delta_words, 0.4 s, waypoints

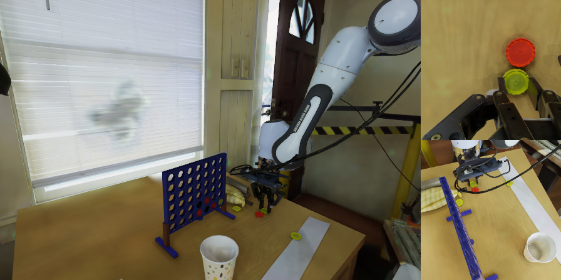R 221 464 753, 0 100 0, -72 0 70, 31. Camera 479, 0 25 97, 100 -1 0

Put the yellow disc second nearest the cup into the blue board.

R right 5 up 23 away 2 tipaway 1 ccw 1 tipright 1 close 31
